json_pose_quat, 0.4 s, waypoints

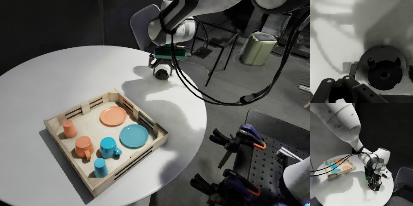R 630 -293 9, 0 0 -100, 85 53 0, 78. Camera 323 442 542, 30 -67 -68, -87 -48 10
{"arm": {"position": [0.630, -0.293, 0.009], "rotation": [0.002, 0.485, 0.875, -0.001], "gripper": 0.078}}

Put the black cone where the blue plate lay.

{"arm": {"position": [0.631, -0.293, 0.035], "gripper": 0.085}}
